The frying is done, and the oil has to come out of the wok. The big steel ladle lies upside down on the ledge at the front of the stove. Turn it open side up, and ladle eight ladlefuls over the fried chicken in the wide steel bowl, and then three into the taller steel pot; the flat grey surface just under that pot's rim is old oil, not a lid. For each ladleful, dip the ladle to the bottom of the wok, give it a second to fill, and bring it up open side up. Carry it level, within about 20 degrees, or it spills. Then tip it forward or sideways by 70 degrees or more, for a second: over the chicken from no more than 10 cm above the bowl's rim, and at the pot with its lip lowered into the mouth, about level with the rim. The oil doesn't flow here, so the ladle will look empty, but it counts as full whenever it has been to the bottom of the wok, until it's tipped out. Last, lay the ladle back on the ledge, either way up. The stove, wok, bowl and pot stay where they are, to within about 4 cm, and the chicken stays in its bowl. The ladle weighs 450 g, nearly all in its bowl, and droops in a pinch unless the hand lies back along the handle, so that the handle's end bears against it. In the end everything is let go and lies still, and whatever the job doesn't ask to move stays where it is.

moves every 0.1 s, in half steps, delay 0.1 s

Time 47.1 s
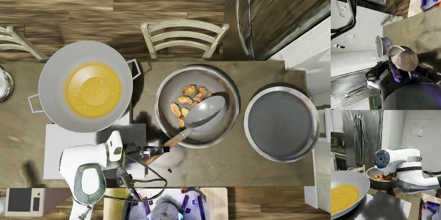C584 R500691234592539507461592492031e446632113

R496448518499492478490
R496448518504494482490
R496450518506494485490
R496450518506494485490
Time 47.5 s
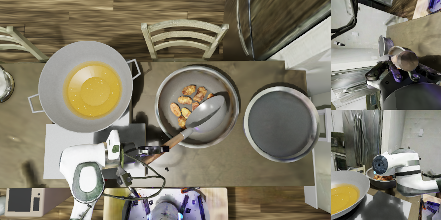C584 R500691234593536506465593488031e445633114

R495450516507496487490
R496458514508496489490
R498470508507498492490
R501482502506500494490
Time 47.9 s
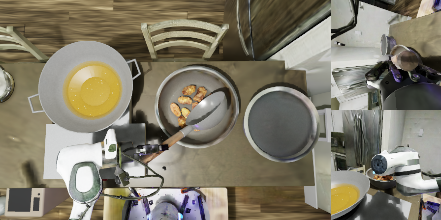C584 R499686236594532509470594488031e445633114

R504490498
R505496497
R504498498
hold
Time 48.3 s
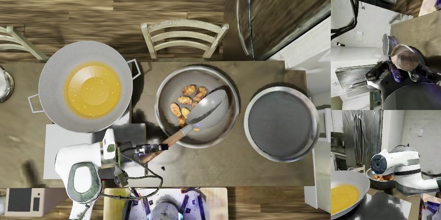C584 R499684236595530509471595490031e445634113

hold
R501504497
R501506497
R501506497
R502506499
R500504500
